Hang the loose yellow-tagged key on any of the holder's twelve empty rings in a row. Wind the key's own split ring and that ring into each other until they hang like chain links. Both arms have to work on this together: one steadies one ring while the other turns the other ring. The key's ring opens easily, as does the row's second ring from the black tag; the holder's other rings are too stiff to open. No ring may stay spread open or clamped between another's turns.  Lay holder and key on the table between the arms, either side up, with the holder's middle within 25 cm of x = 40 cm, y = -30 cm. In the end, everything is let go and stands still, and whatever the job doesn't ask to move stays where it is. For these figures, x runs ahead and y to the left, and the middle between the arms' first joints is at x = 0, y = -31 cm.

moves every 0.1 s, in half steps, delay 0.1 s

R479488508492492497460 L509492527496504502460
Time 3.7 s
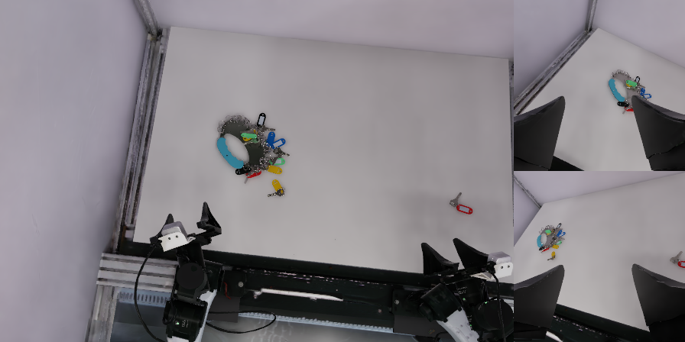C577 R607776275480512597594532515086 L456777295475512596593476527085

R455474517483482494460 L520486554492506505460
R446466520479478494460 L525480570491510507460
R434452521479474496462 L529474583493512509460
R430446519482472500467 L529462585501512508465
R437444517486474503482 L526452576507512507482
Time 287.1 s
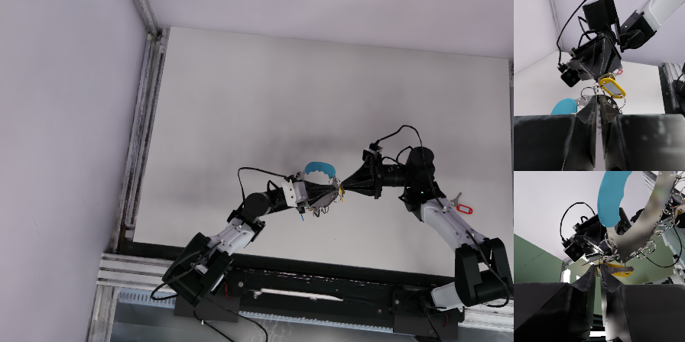C577 R551785312401510505505584445002 L547787308595482524524499403001

hold
hold
hold
hold
hold
hold
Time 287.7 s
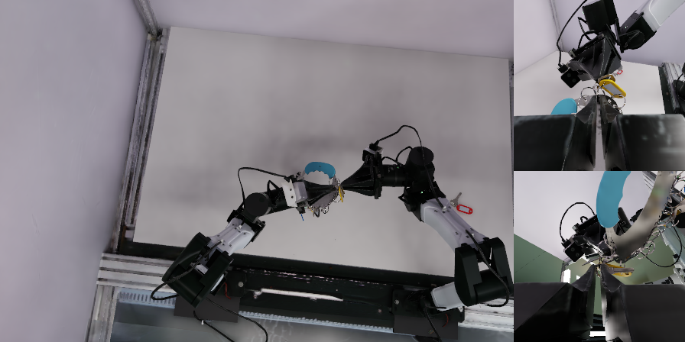C577 R551785312401510505506583445002 L547787308595482524524499403001

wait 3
R500496502
R500492500
R500488500
R500488500
R500488500 L496502504
R500488500 L495502509500498502499
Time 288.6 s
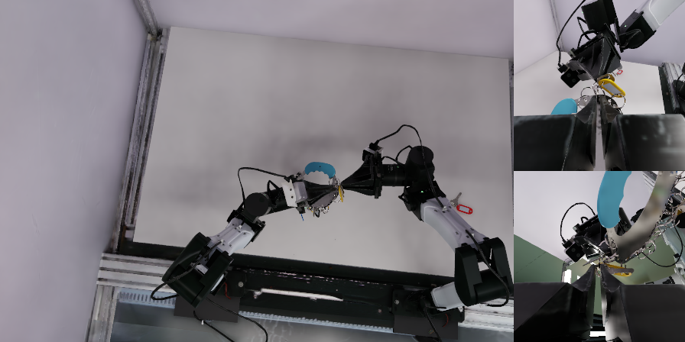C577 R551785312401510505506583444002 L547787308595482524524499403001

R500490498 L493502511500496502499
R502490498 L490502515
R502492498 L490500515500494500499
R502492498 L490496515
R502494498 L493496509
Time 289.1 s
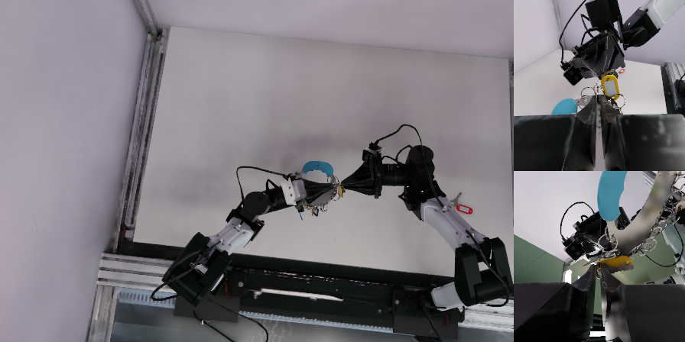C577 R551785312401510505506583444002 L546787310595483526526498403001

R502498498 L495496509
R500500498 L495496507
R502502498 L496496504
L498496502
R502504498
R502504498 L500496500
R500506498
R502506498
R502506498
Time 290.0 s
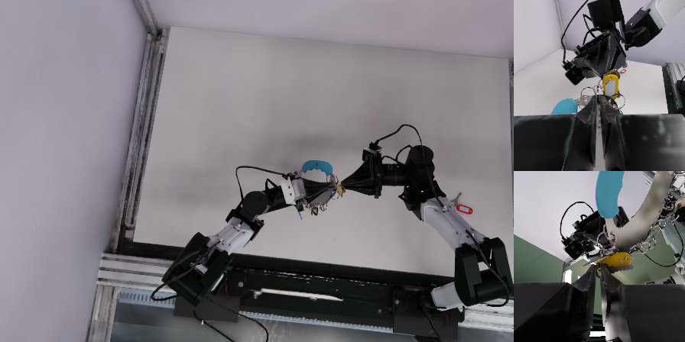C577 R551785312401510505506583444002 L545787310595483527527498404001

R502506498
R500506498
R502506498
R502508498
R502510498
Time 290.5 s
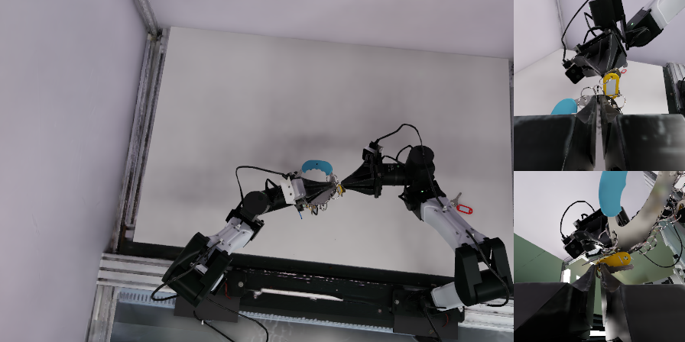C577 R551784312401509505505584446002 L545787310595483527527498404001

R502510498
R500508498
R500506498
R500504500
hold
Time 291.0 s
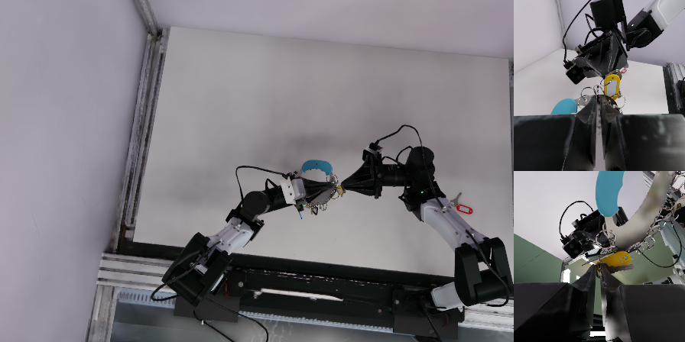C577 R551785312401510505505584445002 L545787310595483527527498404001

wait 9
L502500498502502500499
R498500498
L504500496
L504500496
L503500494502504500499
R496500498 L503500494
R496500498 L504500496
L503500494
L504500496
L504500496
L504500496
L504500496
L504500498
hold
hold
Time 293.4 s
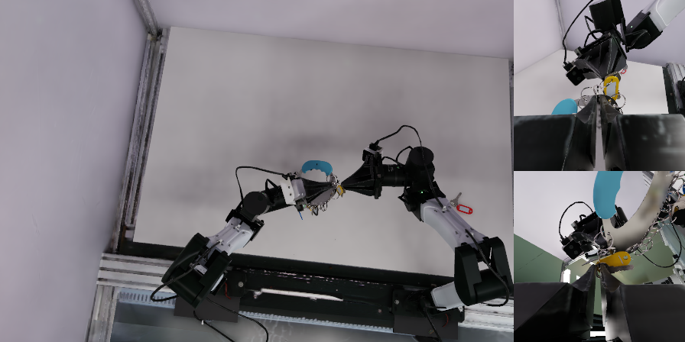C577 R551785312401510505505584445002 L545787310595483527527498404001

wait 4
L502498498
hold
L502498496
L504498496
L503498494500502500499
L503498494
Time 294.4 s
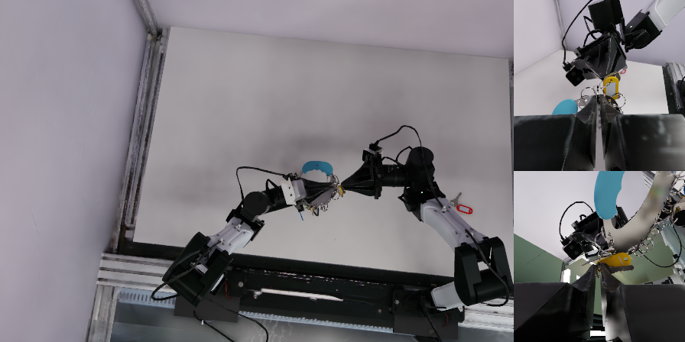C577 R551785312401509505505583445002 L546787310595483526527499404001

L503498494
L503498494
L503498494
L502500496
L502500496
L502500496
L502500496
L502498496
L502498496
L502500496
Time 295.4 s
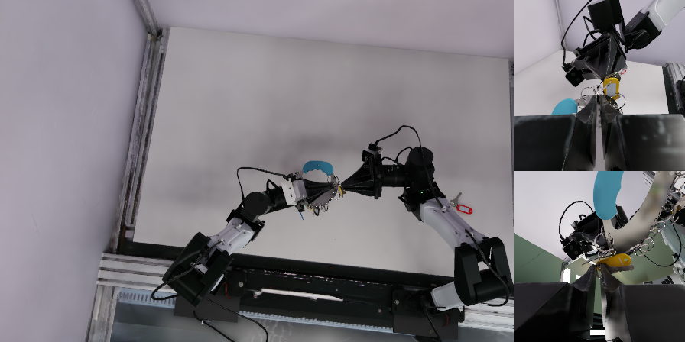C577 R551785312401509504506583445002 L546787310595483526527499404001

hold
L498496498
L498494500
L498494500
L498496500
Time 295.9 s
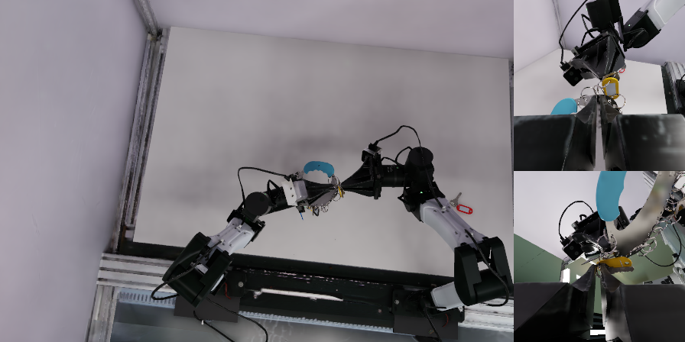C577 R551785311401509504506583445002 L546788309595483526526499403001

L498496500
L498496500
L498496500
L498496500
L498496500
R500498500 L496496502
R500496500 L494496505
R500494500502500500500 L491496509502498500499
R500490500504500502500 L489496513504496500499
R500490500510502503500 L490496515510496501499
R501486492515498507500 L488498523514492503499
R503486488525496507500 L487502528521490504499
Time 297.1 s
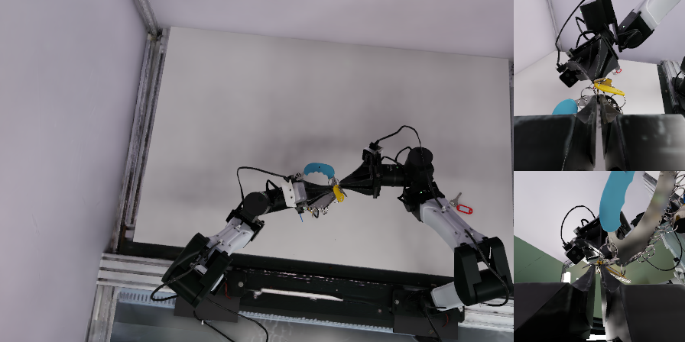C577 R551786313401510508504584446002 L546787308596483521522502402001

R503488486531496509500 L489502529527490505499
R502488484535494510500 L491502529531490507499
R500492484537494510500 L493506529533490509499
R500496484533494511500 L495508529529490507499
R501500486529494509500 L497510530523490508499
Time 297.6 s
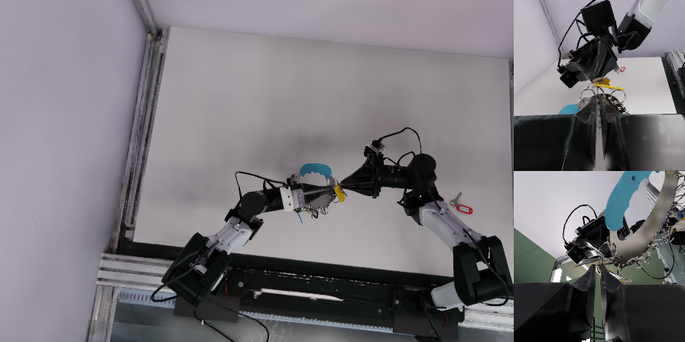C577 R551785313401504512499592461002 L545786307597481515519520404001

R501502486521492506500 L497512530515490507499
R501500488515492505500 L499514532507488505499
R501500488510490503500 L499514532502488504499
R501502488506490501500 L500514534498488504499
R501504486504490502500 L501516532496488504499
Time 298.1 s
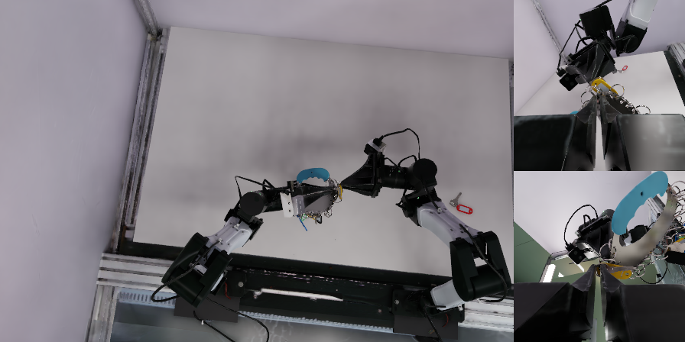C577 R551785313401501513497595468002 L545785307597481512517528405001

R501506486504490500500 L501516532494488505499
R501506486502492500500 L501516532494488505499
R501506488502492500500 L501516532494488503499
R501504490500494500500 L501516532494488503499
R501504490500494500500 L502516534494488503499
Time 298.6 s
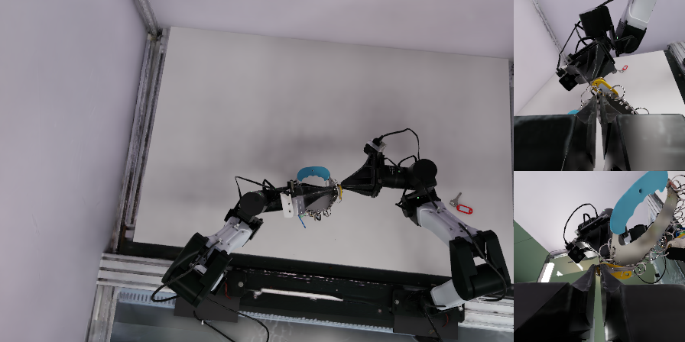C577 R551785313401500512496595469002 L545785306598481512517528406001

R501504492 L502516534494486503499
R501502492 L501512532494486503499
R499500494 L499506528496488502499
R500500496 L498504522496490502499
L498502516498492500499
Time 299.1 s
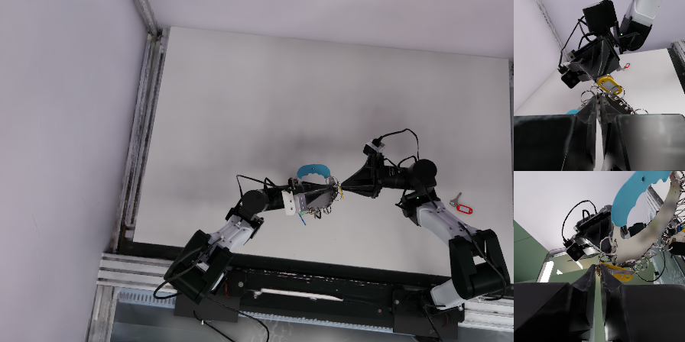C577 R551785312401500511497595469002 L546787309597483515519527406001

L497502510
L497500506
hold
L501498494
L501500492
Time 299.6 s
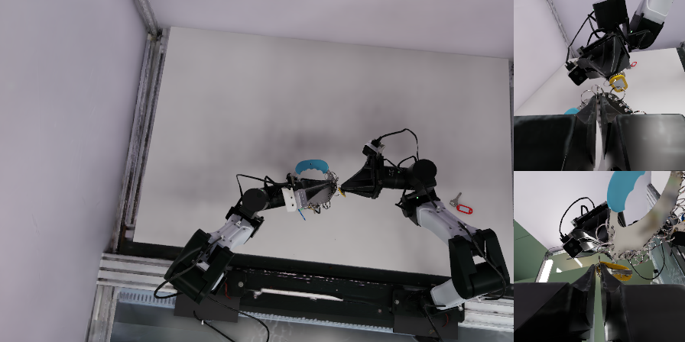C577 R551786311400500509497595469002 L545787312597483520524526406001

L503500492
L503500492
L503500492
L501500492
L501500492
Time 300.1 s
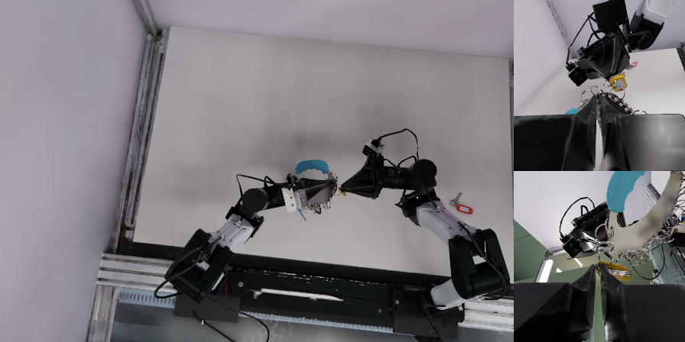C577 R551786311400500509497595469002 L545787311597483519523526406001

L501502494
L502502496
hold
hold
hold
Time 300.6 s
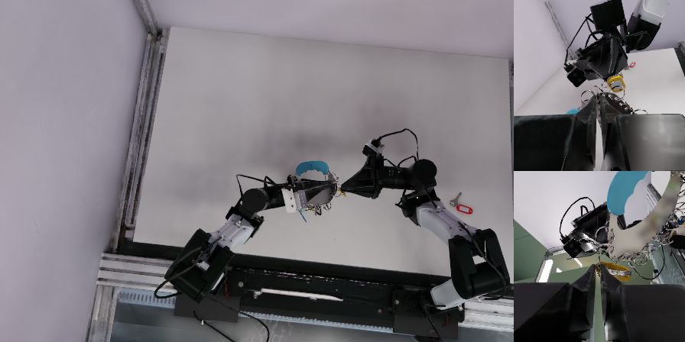C577 R551786311400500509497595469002 L545787311597483518522527406001

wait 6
R500498498
R498498496 L500502498
R498498496
R498498496
R495498494500498500500 L500502498
R495498492 L500502498498500500499
R495498492
R497498494
R500496496
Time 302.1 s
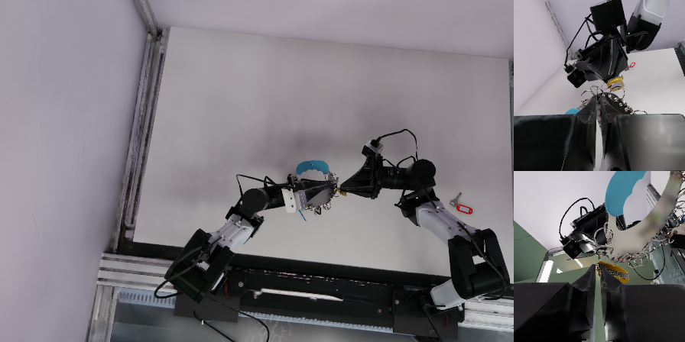C577 R551786311400501509498595468002 L545787311597483518522527406001

R500496496
R500496496
R500496496
R500496498
R500496498
R500496498
R500496498
R500496498
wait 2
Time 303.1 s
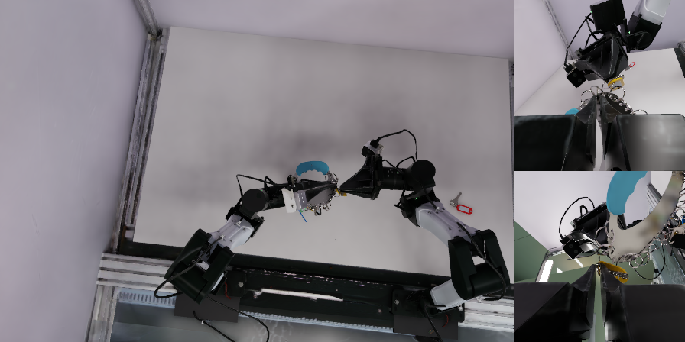C577 R550786311400501509498595468002 L545787311597483518522526406001

hold
hold
hold
hold
hold
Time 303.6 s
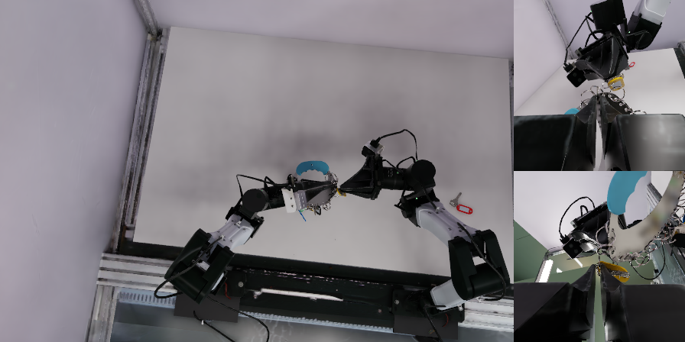C577 R550786311400501509498595469002 L545787311597483518522526406001

hold
hold
hold
hold
hold
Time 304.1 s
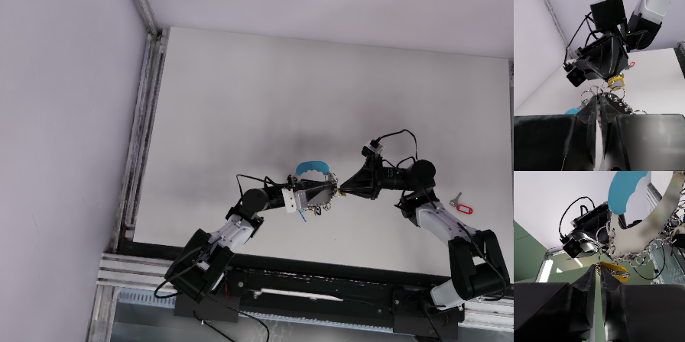C577 R550786311400501509498595469002 L545787311597483518522526406001

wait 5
R502500502
R502500504 L502500500
R504500504 L502500498
R505500506 L502500498500502500499
R507500507
R507500509502502500500 L502500498
R505500508
R505500508
R505500508
R505500508
R505500508
R505500508
R505500506
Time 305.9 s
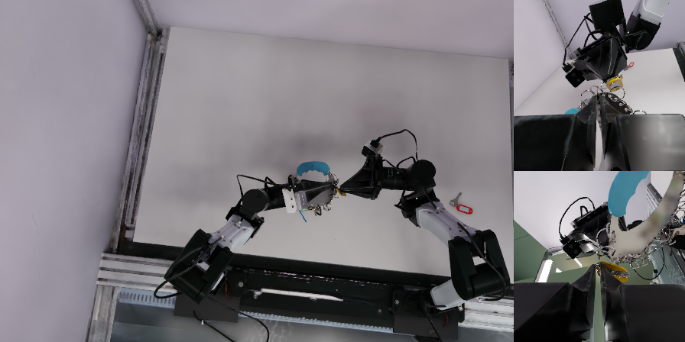C577 R551786311400501509498595469002 L546787310597483518522526406001

R503498506
hold
hold
hold
hold
hold
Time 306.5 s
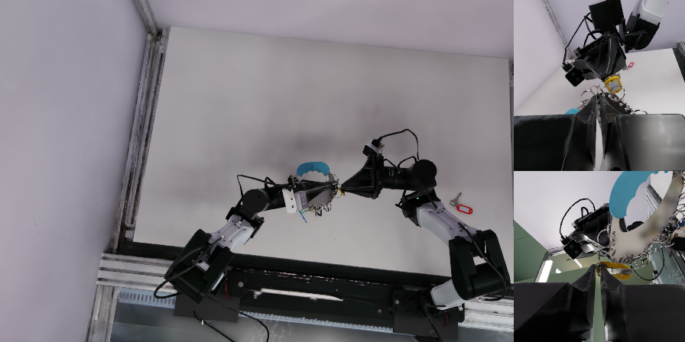C577 R551786311400501510497595469002 L546787310597483518522526406001

hold
hold
hold
hold
hold
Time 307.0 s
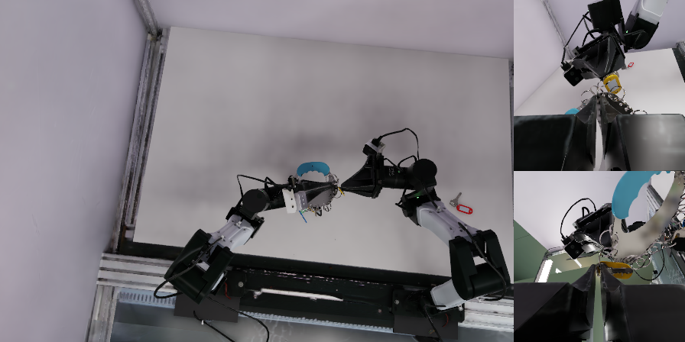C577 R551785311400500510497595470002 L546787310597483517521526406001

hold
hold
hold
hold
hold
hold
hold
R500502500
hold
hold
R500504500
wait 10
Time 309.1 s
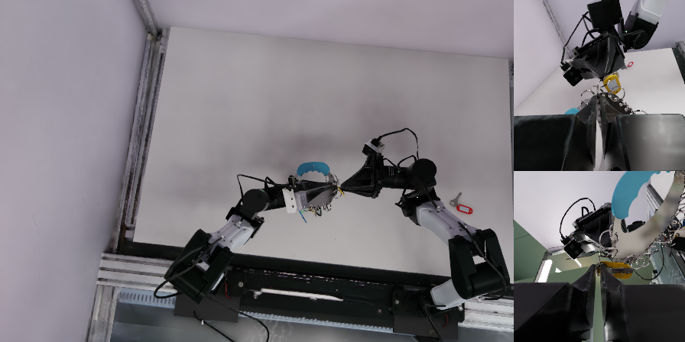C577 R551785311400500509498595470002 L546788310597483517521526406001

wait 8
R500502496
R498500496
R497502494
R498500496
R498500496
R496498498
R496496498
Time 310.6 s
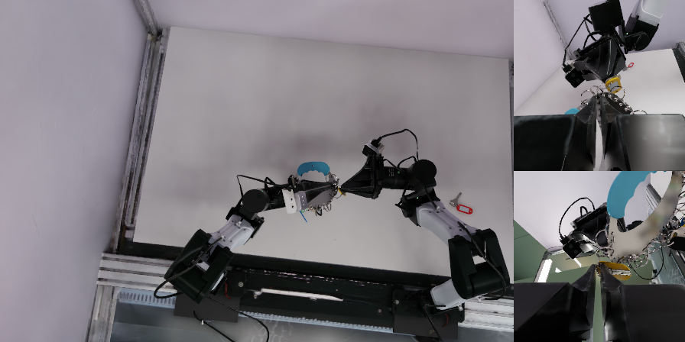C577 R551786311400500509498595470002 L546787310597483517522526406001

R498498498
hold
R500498502490500501500
R498500502482500500500
R498500502484500500500
R498502502486500501500
R498502502490500501500
R500502502492500501500
R498500502494500501500
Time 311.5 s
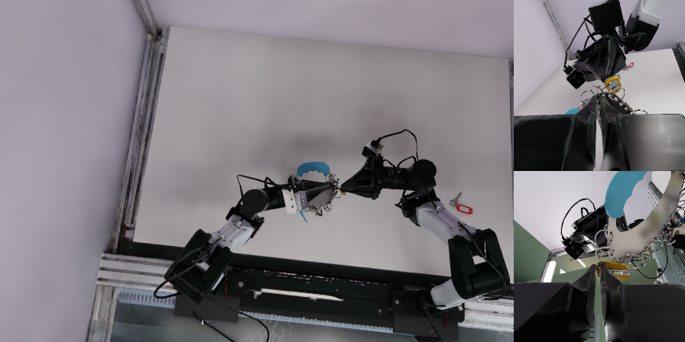C577 R551786311400501509497594465002 L546787310597483517522526406001

R498500502
R498498502486500501500
R498496504478500502500
R500496502480500502500
R500498502486500501500
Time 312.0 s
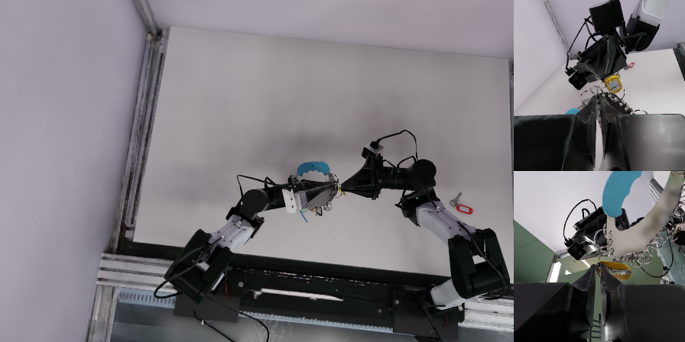C577 R551786311400501509497591459002 L546787310597483518522526406001

R500498502494500501500
hold
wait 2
R498498500508500499500
R500498498516500498500
R500498498524500498500
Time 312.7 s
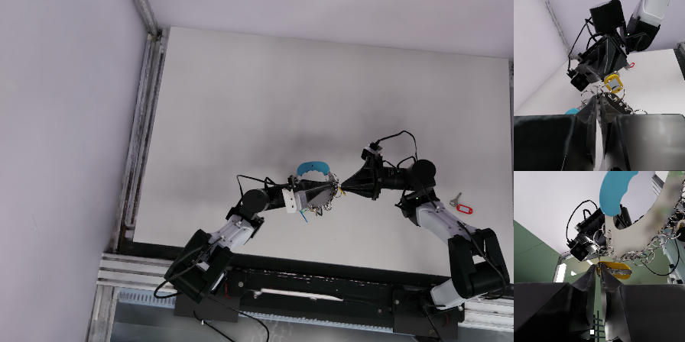C577 R551786311400501509497589455002 L546787310597482518522526406001

R498496498530500497500
R498496498526500497500
R500494498520500498500
R500492500514500499500
R498490500512500499500
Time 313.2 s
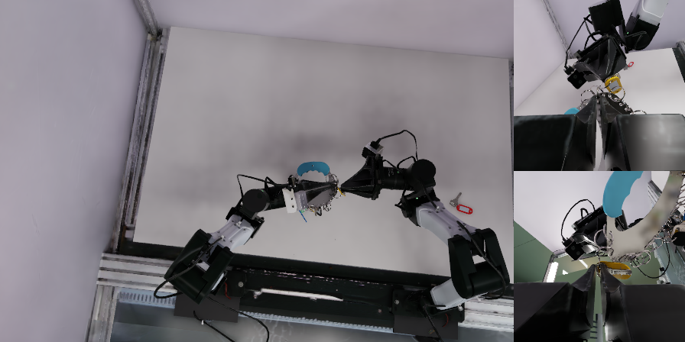C577 R551786311400501509498593463002 L546788310597483518522525406001

R498490500510500499500
R500490500510500499500
R500488500508500501500 L500496500
R500488500508500501500 L500494500
R498488500506500501500 L500494500
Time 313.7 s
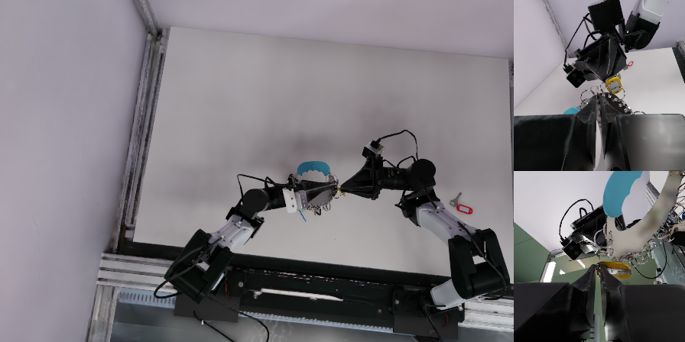C577 R551787311400502509498594465002 L546788310597484518521525406001

R498488500 L500494500
R500488500 L500494500
R500490500
R500494500
R500496500
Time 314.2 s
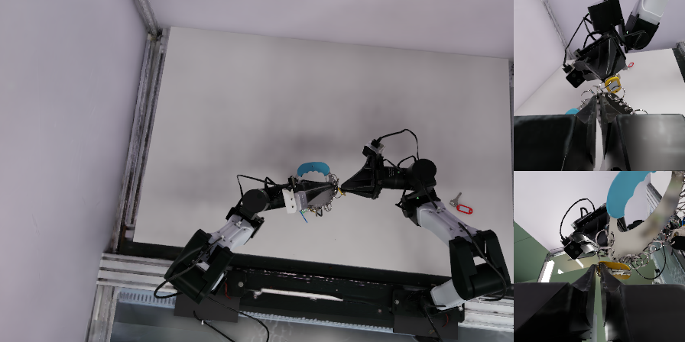C577 R551786311400501509498594467002 L546787310597483517522526406001

hold
hold
hold
hold
hold
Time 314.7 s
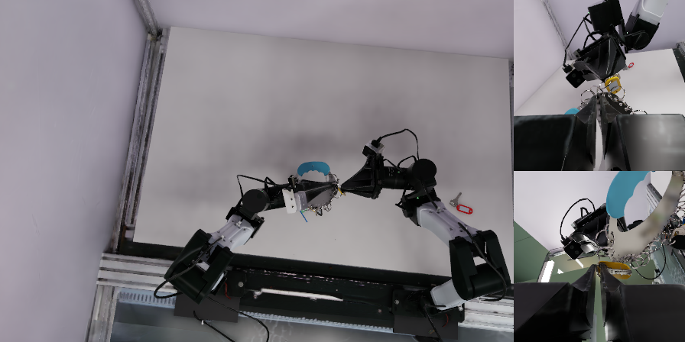C577 R551786311400501509498594467002 L546787310597483517522526406001

hold
hold
hold
hold
hold
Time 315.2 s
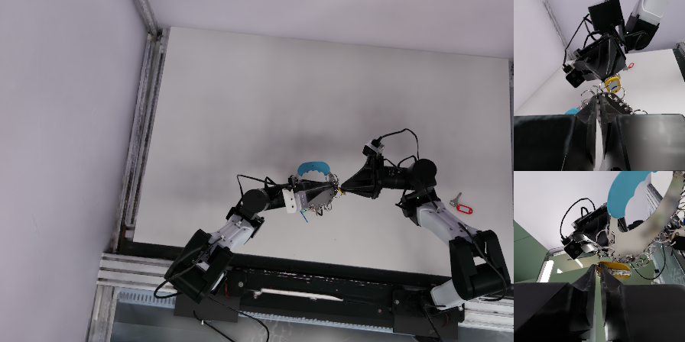C577 R551785311400501509498595468001 L546787310597482517522526406001

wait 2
R500500500496500500500
L500504498
R500498500494500501500
R500500500492500501500 L502502498
R500500500494500501500
hold
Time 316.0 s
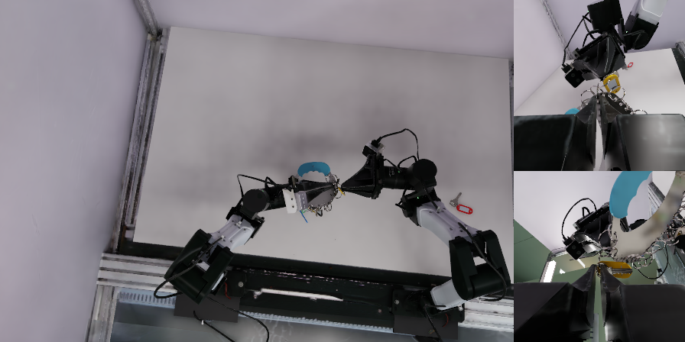C577 R551785311400500509497594465001 L546787310597483517521526406001

hold
hold
hold
hold
hold
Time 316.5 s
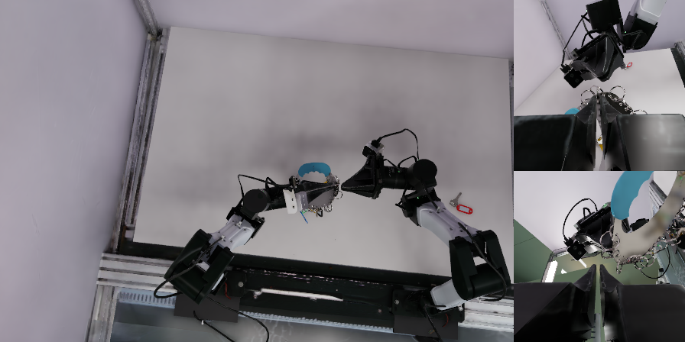C577 R551785311400500509497593465000 L546787310597483517521526406001

hold
hold
hold
hold
hold
hold
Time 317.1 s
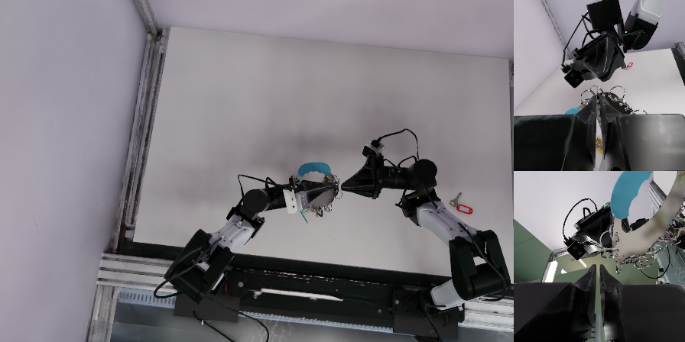C577 R551785311400500509497593465000 L546787310597483517521526406001

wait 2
R517510494516500496514 L496504500502502502499
R537518488531500493509 L494508503
R543526484547500491509 L492512505
R542532480553498488500 L490516503500504504499
R532538477557496488500 L489522507501504506499
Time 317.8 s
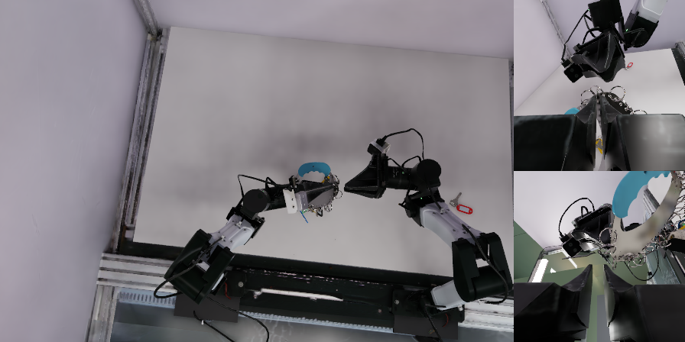C577 R555786311401501512499598481010 L546787310597483517521526406001

R523542473557494486500 L487528507501506506499
R522544476557494486500 L487534507499506508499
R522542478559496486500 L487536507499506508499
R520540482559496488500 L484536506501506508499
R516542482559494488500 L484538506501508508499
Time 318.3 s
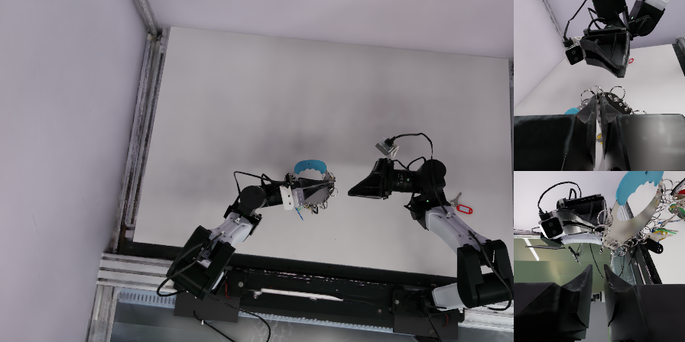C577 R557791309401504511506598516010 L543790312598485516520526406001

R514542484559494488500 L483540506501508508499
R512542485559494486500 L483542506499508508499
R510540485559494486500 L482540504501508508499
R509538487559494486500 L482540504501508508499
R507540489559494486500 L482540504501508510499
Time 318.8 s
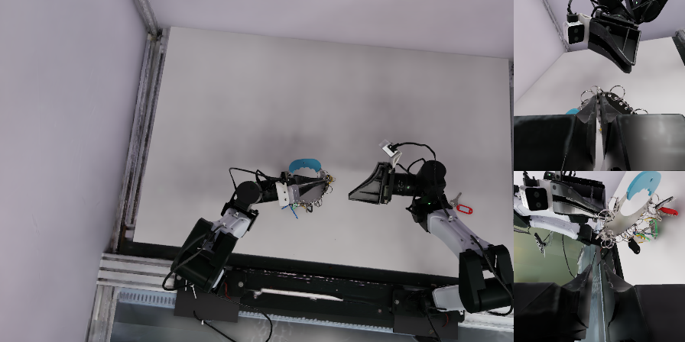C577 R558796308401507511512586550010 L540794315598488514517527405001

R505542489557494486500 L482542504499508510499
R503542492557494486500 L482542504499508510499
R499540492557494486500 L482544504499508510499
R497536492559492486500 L483544506497508508499
R495536494559492486500 L483542506499508508499
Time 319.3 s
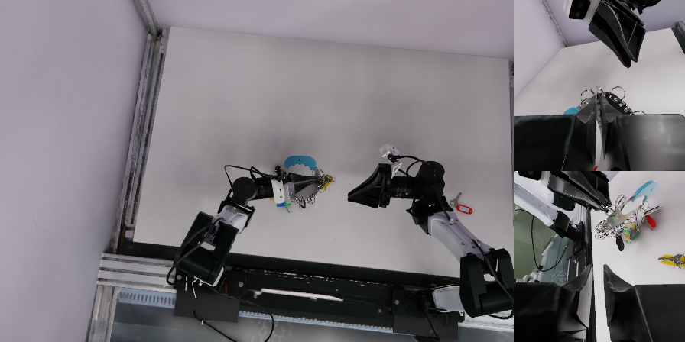C577 R558801308401510512515562577010 L537799316599491513515527405001

R495534494559492488500 L484538506499508508499
R495534494557492488500 L484536504499508508499
R495534494557492486500 L486534505499508508499
R494528499559492486500 L486536505499508508499
R494526499559492486500 L487534507499508508499
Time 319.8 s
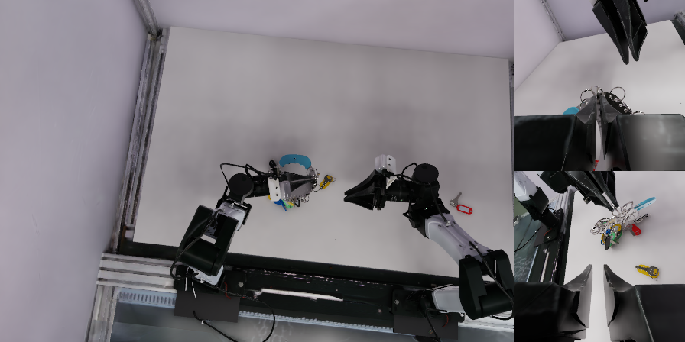C577 R557804309401513512515534593010 L535803318599494511513528405001

R494528499559492486500 L488534505497508506499
R494528497557492486500 L488532505497508506499
R494528497557492486500 L490532505497506506499
R492524499557490486500 L492526503497506506499
R492522499557490486500 L494522501496506504499
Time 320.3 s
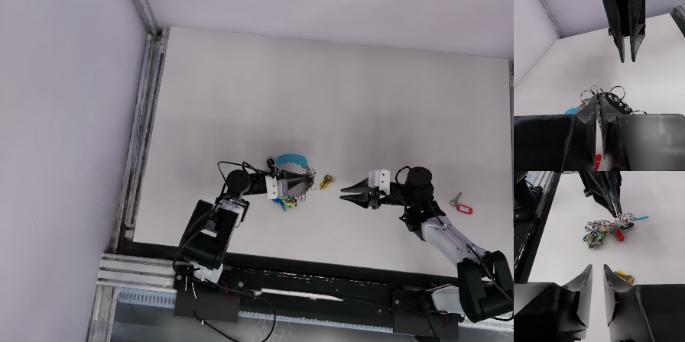C577 R554807310402515512512498599010 L533806319599496510511529405001

R492520499557490486500 L496520500494504505499
R490522499557490486500 L496522500494504505499
R490522497557490486500 L496520500494504505499
R490520499557488486500 L496520500492504505499
R490518499557488486500 L496520500492502503499
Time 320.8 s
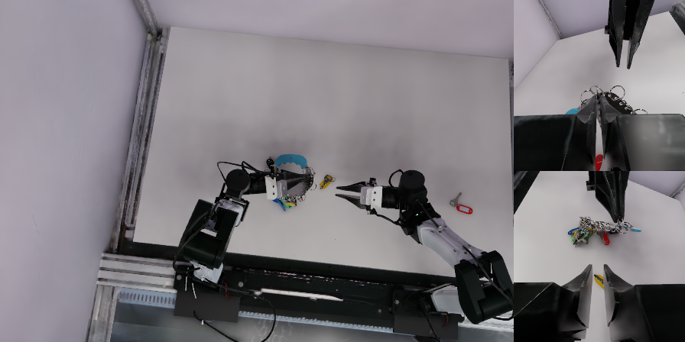C577 R551808312403518513504460592010 L533806319600496508509531405001

R490516499557488486500 L498518500492502503499
R488518497557488484500 L500516498492502503499
R487520495557488484500 L498516496492500503499
R487520495557488484500 L498512496492500503499
R487520495555488484500 L500512496492500503499
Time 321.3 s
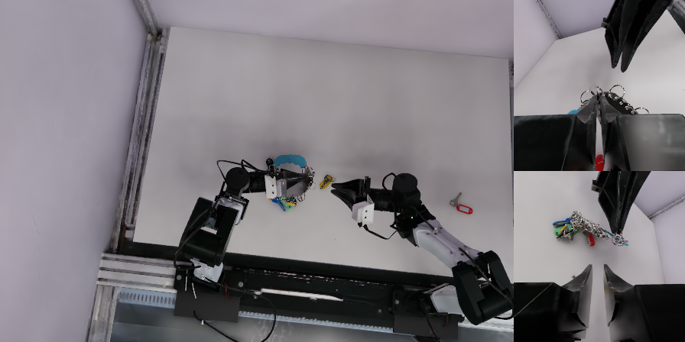C577 R548808313403520513496433574010 L532807320600496507508531405001

R487520495555486484500 L500512496492500503499
R485520495555486484500 L498510498492498501499
R485520493553486484500 L500508498494498501499
R485524491551486485500 L500506498
R491526491537490486500 L500506498
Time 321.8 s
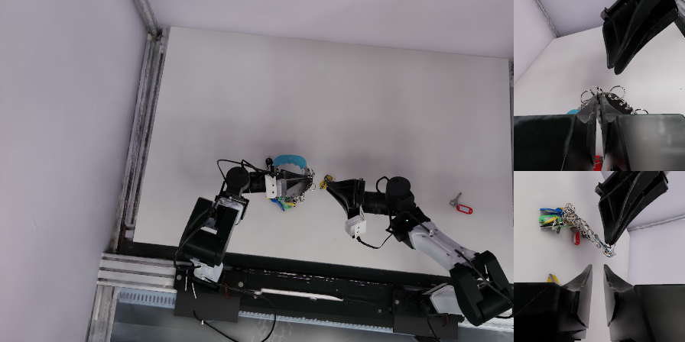C577 R544807313404523513485411542010 L532807319600497507507530405001

R491528491537490486500 L500506498
R491526491537490486500 L500504498
R491528491531490489500 L500504498
R497528490519492490500
R501530492507494493500
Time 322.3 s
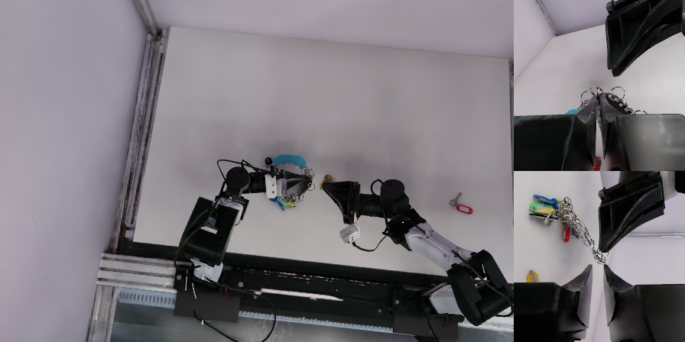C577 R542806313404525514479405522010 L532808319600498507508528404001

R503528492501496494500
R503528490497498494500
R503530490495498494500
R503528490494498497500
R501522492494498497500
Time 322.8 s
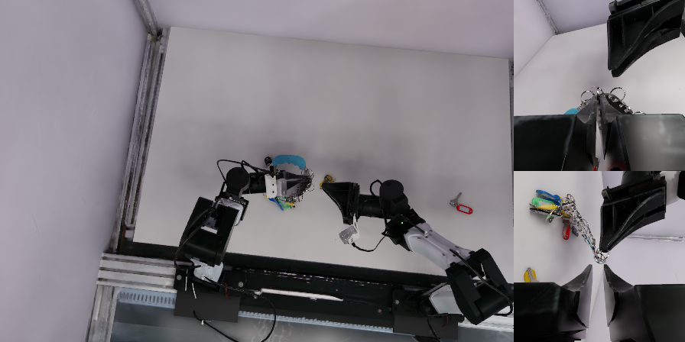C577 R542809312405526514476405518010 L532808319600498508508527404001

R502510496
hold
hold
hold
R500496498
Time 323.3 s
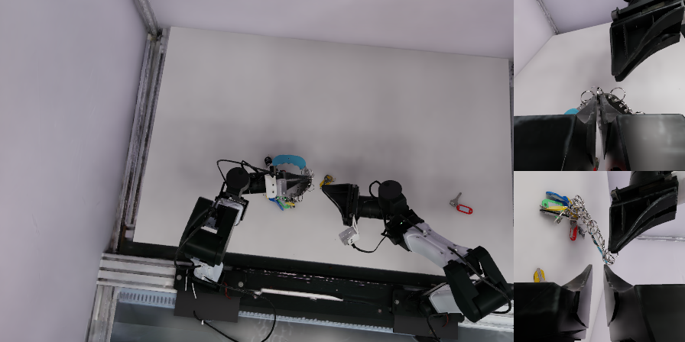C577 R542811312405528513475405519010 L532808319600498508508527404001

R498496498
R498494498
R498494500
R498494500
R498494500
R498494500
